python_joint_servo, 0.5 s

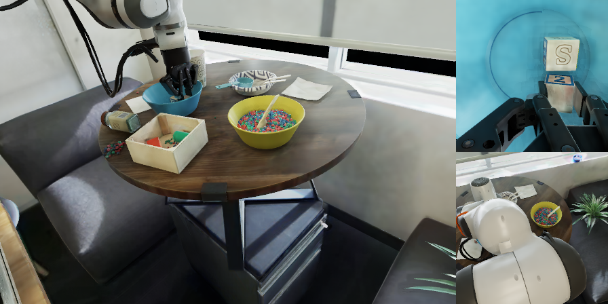R joints -2 26 9 -105 -5 131 89, 641 65 33, 0 0 -100, 98 18 0, 31. Camera 235 -583 379, 52 62 -60, 71 -70 -10
arm.servo_j([-0.038, 0.446, 0.152, -1.840, -0.095, 2.289, 1.545])
arm.gripper.move(0.031)

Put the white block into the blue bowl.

arm.servo_j([-0.039, 0.437, 0.153, -1.837, -0.093, 2.276, 1.544])
arm.gripper.move(0.046)
